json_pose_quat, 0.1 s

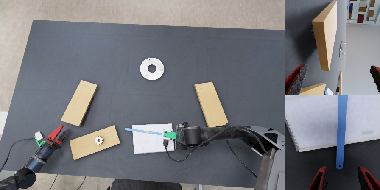R 297 -173 57, 1 5 -100, 99 -13 0, 39. L 330 379 88, 84 -47 -27, 23 -13 96, 80. Camera 310 -7 872, 24 1 -97, -1 -100 -1
{"right": {"position": [0.297, -0.173, 0.057], "rotation": [0.015, -0.753, -0.658, -0.018], "gripper": 0.039}, "left": {"position": [0.330, 0.379, 0.088], "rotation": [0.523, 0.686, 0.404, 0.305], "gripper": 0.080}}

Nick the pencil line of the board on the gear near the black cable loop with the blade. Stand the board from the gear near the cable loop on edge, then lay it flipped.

{"right": {"gripper": 0.040}, "left": {"position": [0.327, 0.382, 0.080], "rotation": [0.528, 0.667, 0.425, 0.309]}}
